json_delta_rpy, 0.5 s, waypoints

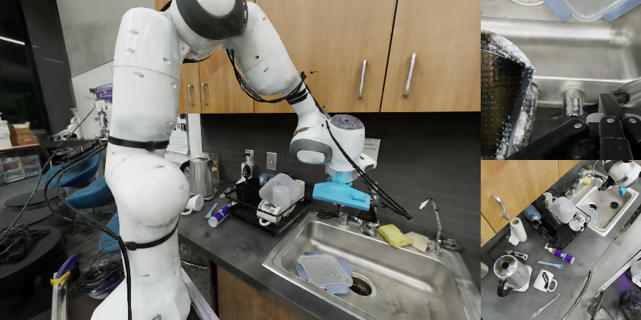R 563 -172 317, 47 14 -87, -25 97 1, 0. Camera -97 -399 638, 65 72 -24, 74 -67 -1

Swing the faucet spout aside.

{"arm": {"position": {"x": 4.1, "y": -4.3, "z": -0.1}, "rotation": {"roll": -0.6, "pitch": -0.8, "yaw": 0.2}}}
